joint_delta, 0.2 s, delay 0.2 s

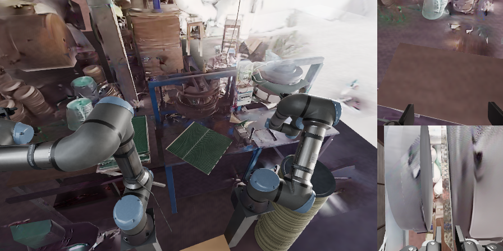R joints -129 -140 -98 58 120 90, 594 -799 255, 99 -17 0, 0 0 -100, 20. L joints -17 -91 -100 -59 61 54, 424 773 372, 56 13 -82, 22 -97 -1, 88. Camera -334 135 1013, 70 -17 -69, -23 -97 0

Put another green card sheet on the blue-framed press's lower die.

R477526445526523497499 L417588352552496577500
